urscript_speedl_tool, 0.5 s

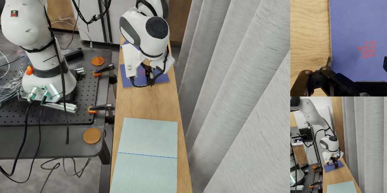R 10 693 669, -8 94 34, -15 -35 93, 85. Camera 748, 0 79 62, 100 0 0

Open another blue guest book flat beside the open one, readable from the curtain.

speedl(in_tool([0.001, -0.005, 0.016, 0.00, 0.00, 0.00]), a=5)
rq_move(9)
